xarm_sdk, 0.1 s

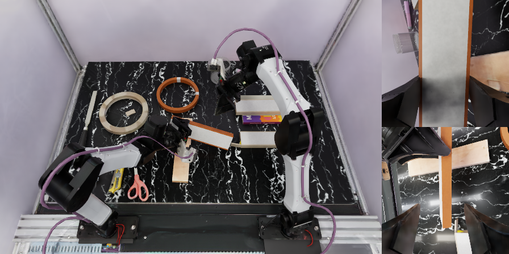R 366 -68 205, -14 78 -62, 91 -14 -39, 63. L 334 46 101, 47 -73 -49, -49 24 -84, 65. Camera -174 7 949, 52 2 -85, 1 -100 -2
right.set_servo_cartesian([365.8, -68.5, 204.6, -147.8, -43.4, 58.0])
right.set_gripper_position(613)
left.set_servo_cartesian([333.5, 45.7, 100.9, -120.4, -14.4, -139.2])
left.set_gripper_position(634)

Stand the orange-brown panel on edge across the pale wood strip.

right.set_servo_cartesian([359.7, -63.5, 193.8, -147.0, -41.4, 57.4])
right.set_gripper_position(611)
left.set_servo_cartesian([337.6, 41.9, 131.4, -114.0, -12.3, -142.4])
left.set_gripper_position(233)
